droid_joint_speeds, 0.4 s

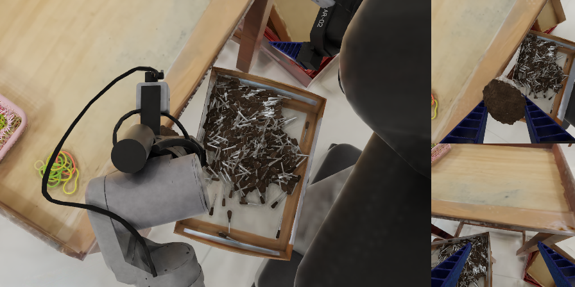R joints 49 -21 14 -142 -6 31 -88, 234 -223 88, 79 11 -60, 15 -99 1, 103. L joints -16 19 -27 -125 27 99 102, 290 54 72, 20 -33 -92, -84 -54 1, 49. Camera 158 128 901, 8 -14 -99, -86 -51 0

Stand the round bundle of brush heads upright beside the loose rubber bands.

[0.00, 0.00, 0.00, 0.00, 0.00, 0.00, 0.00, 0.00, -0.52, 0.07, 0.01, 0.60, 0.27, -0.21, -0.03, 0.93]
